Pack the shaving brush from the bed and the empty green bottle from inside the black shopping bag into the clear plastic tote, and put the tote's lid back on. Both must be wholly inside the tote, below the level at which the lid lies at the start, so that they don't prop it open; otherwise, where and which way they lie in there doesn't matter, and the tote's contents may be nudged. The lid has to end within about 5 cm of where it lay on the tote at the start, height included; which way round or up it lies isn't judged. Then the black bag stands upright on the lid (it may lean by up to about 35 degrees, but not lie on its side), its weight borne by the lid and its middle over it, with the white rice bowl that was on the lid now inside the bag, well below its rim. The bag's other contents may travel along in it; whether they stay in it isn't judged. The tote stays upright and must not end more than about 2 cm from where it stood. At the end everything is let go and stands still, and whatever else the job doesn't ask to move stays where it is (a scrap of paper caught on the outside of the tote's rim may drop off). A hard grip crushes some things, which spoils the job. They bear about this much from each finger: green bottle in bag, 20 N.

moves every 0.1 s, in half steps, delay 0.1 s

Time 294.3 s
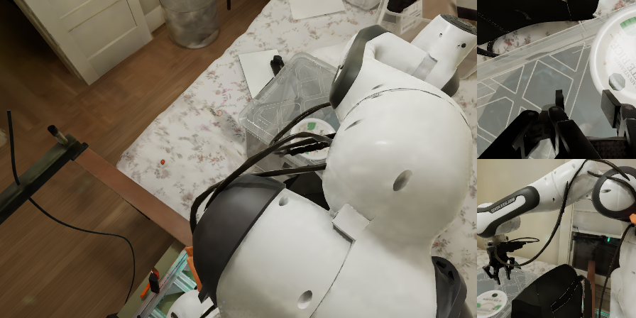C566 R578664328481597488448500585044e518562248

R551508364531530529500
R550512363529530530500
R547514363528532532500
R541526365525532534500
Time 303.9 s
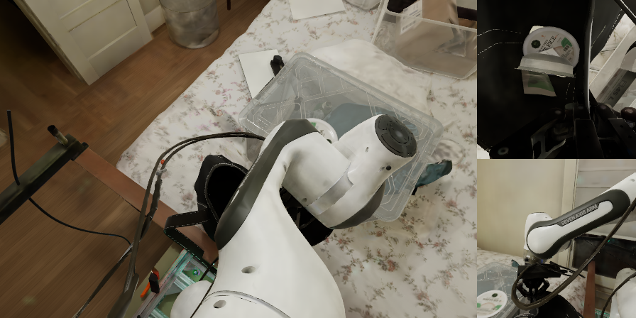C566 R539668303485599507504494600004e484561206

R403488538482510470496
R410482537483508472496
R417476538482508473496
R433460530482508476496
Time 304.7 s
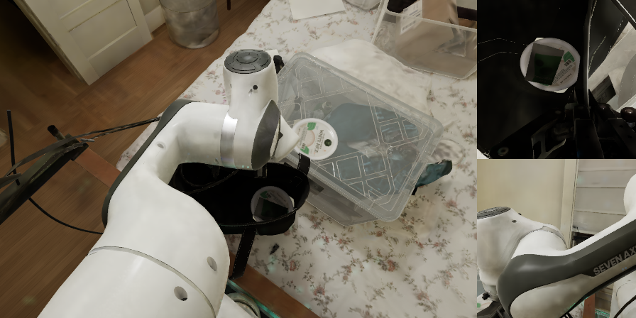C566 R518663315514599492505507600004e478561210

R495468483490510495496
R498482480492508497496
R499488477492508499496
R497490476492508499496
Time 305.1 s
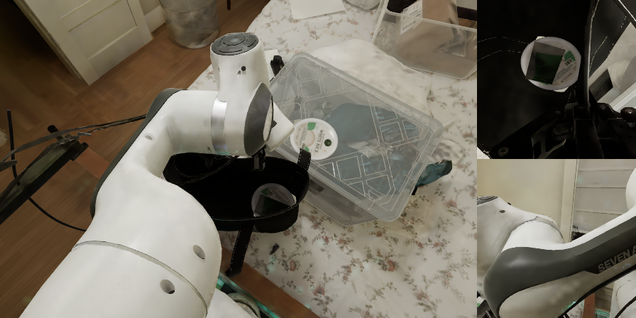C566 R517658317518598489506510599004e478561211

R497488476493508501496
R496488480494506500496
R495490486
R496494490
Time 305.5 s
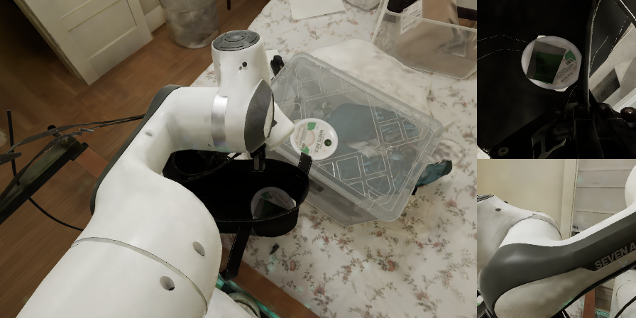C566 R517657315518597485509513599004e478561211

R498496494
R499498496
hold
hold
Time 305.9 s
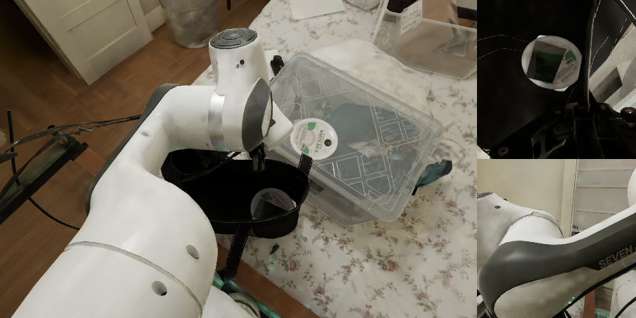C566 R517656314518597485510514599004e477561211

R500504497
R499506498
R497506497
R497506497
R499504498
hold
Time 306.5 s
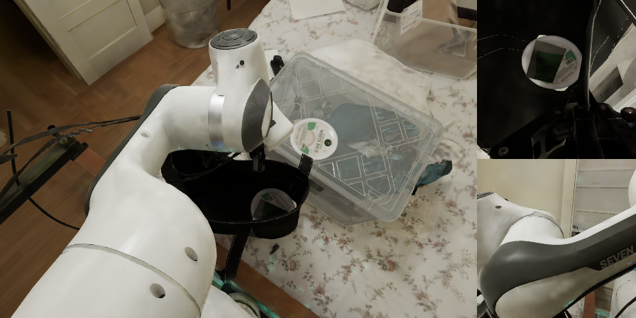C566 R517656314518597485510514599004e477562211

hold
hold
hold
hold
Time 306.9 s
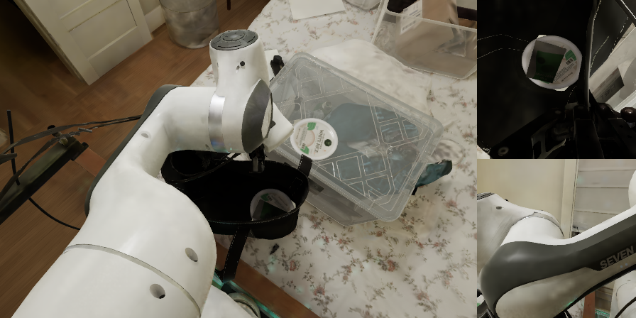C566 R517656314518597485510514599004e477562210

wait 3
R518502487
R536500471501502502496
R564500446501504502496
R586498428503506500496
R603498415502508499496
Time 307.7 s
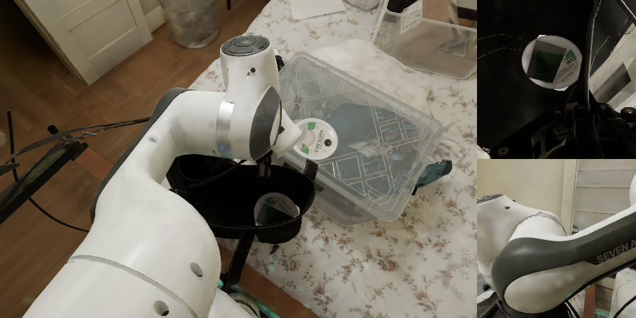C566 R522656310517597484511514598004e476562208

R614498405500510497496
R623500403499510496496
R627500402499510496496
R627502405499510496496
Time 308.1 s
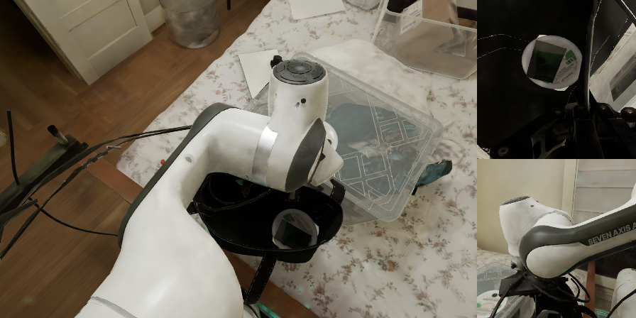C566 R537656296514598484517514598004e472565204

R627504408499510496496
R626504411498512494496
R626504413498514494496
R626504413496516495496
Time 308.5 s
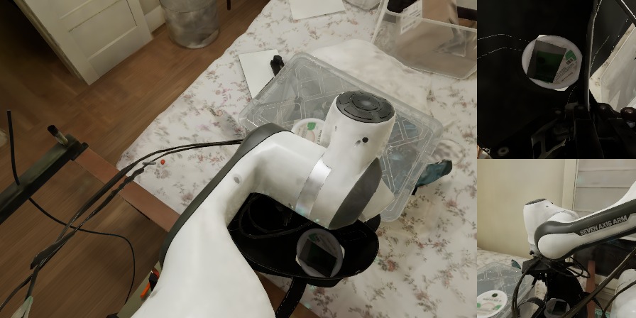C566 R555657282513598483524513596004e471565203

R626506416495518497496
R627508418493520498496
R630510421492522499496
R633508424492524499496
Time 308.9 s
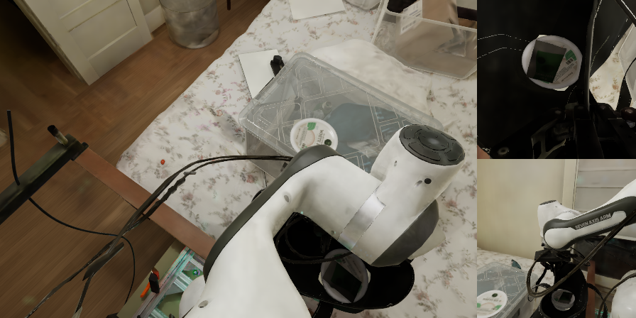C566 R571657268512598482535513593004e472564207

R637504425492524499496
R641504427490524501496
R642506426490524501496
R638514430490522501496
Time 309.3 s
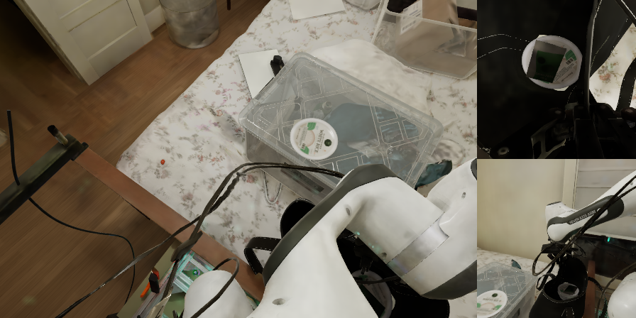C566 R587658256509598480547513587004e479561213

R633524434490520501496
R614544451489516502496
R596562464489510502496
R574574481490506501496
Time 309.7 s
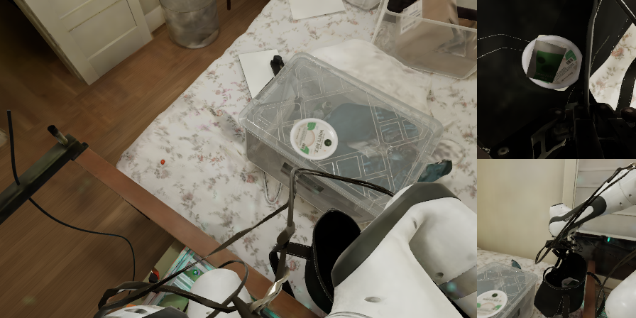C566 R601659246507597479556514582004e489558218

R559576488490504501496
R543568494492504499496
R534558497490504498496
R528552499492504497496
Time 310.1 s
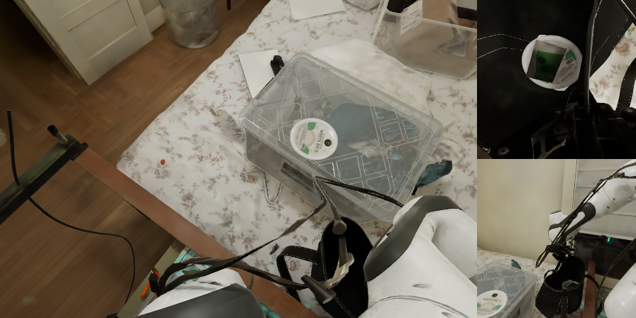C566 R608670244505597478557516580004e500557222

R523548499492502497496
R519540497493502498496
R516538497493502498496
R513536497493502501496
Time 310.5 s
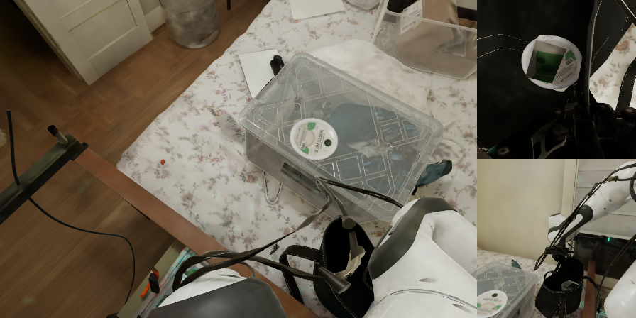C566 R609672244506597477558516580004e503557223

R513536497493500501496
R513536497493500501496
R513536497493500501496
R510534496493500501496
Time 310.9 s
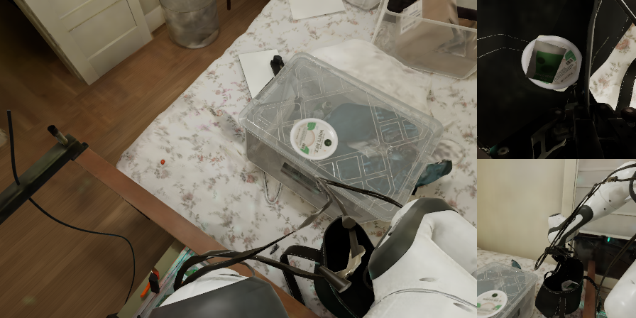C566 R610673244506597477558516580004e503557223

R506530498
R503522497
R502516496
R499514493
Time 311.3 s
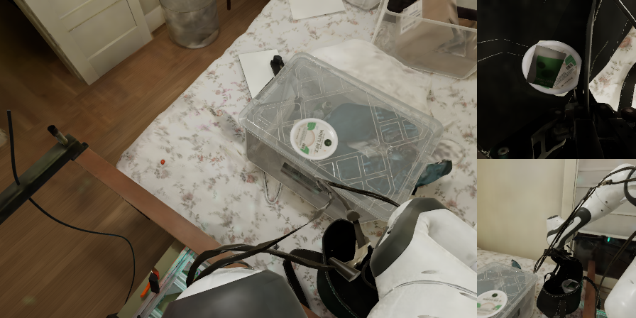C566 R611675244507596474558517580004e506557224

R499514493
R499514493
R499514493
R499514493
R499514493
R499514493
R499512493
R499512493
R499512493500502503530
R499514493500502503530
R498512494500502503527
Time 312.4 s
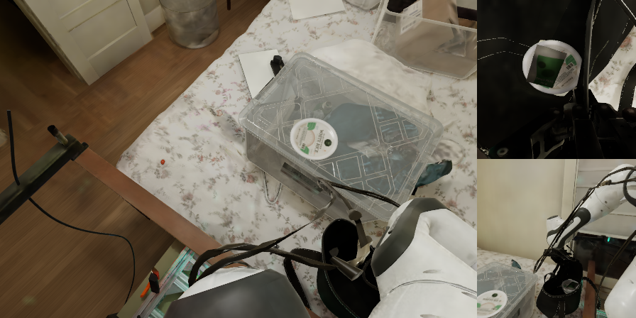C566 R611676244506596474558518579011e507557224

R498502501500500500518
R498490507502500499509
R495484507
R494484505
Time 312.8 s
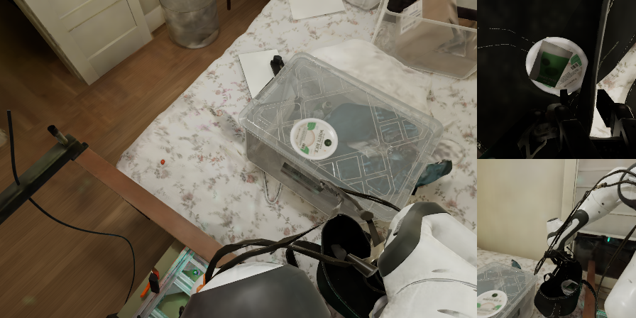C566 R612679243505596473558519579034e510557225

R491488505
R488490505
R487494503
R487498501
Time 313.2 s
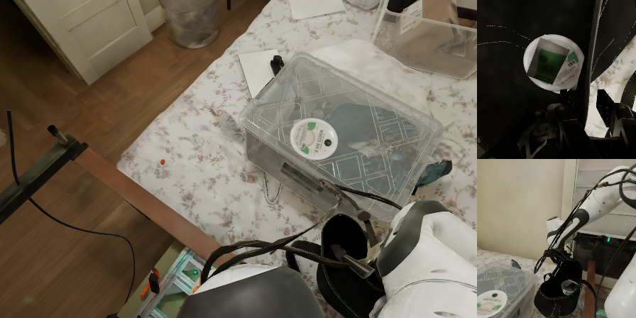C566 R613677243507596474558518579034e509557225

R486502499
R486480505
R486454512
R484426524498492501500
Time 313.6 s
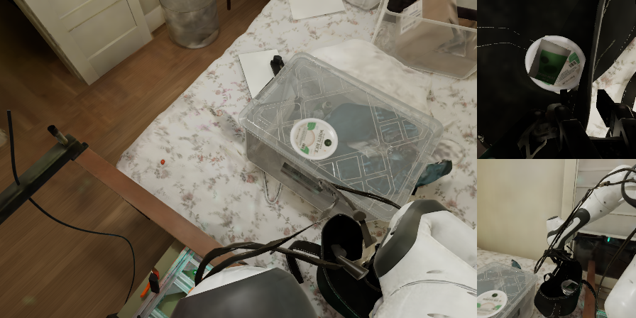C566 R611676243506596473558518579034e507557224

R484406533498486501500
R465394552493462504500
R448388565488438508500
R425398587481418511500
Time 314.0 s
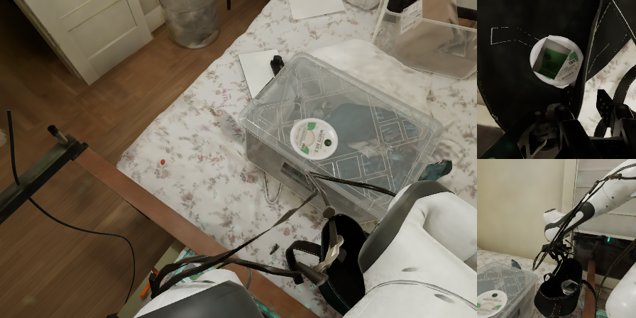C566 R608666247508596472554520582034e501557222

R410410600475406514500
R405434613472410514500
R406456617471414512500
R413478622472426511500
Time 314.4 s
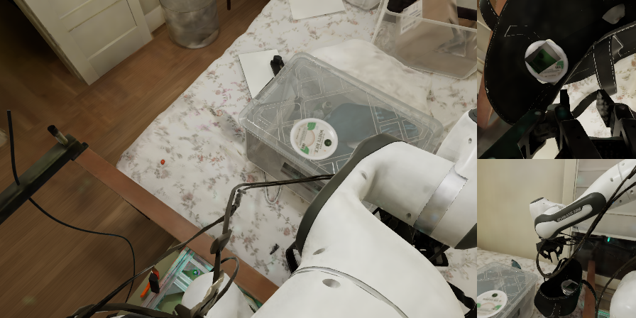C566 R593651266516593466511532594034e489558218

R419494627474434510500
R426504634477446507500
R433510642477452507500
R438518650480458507500
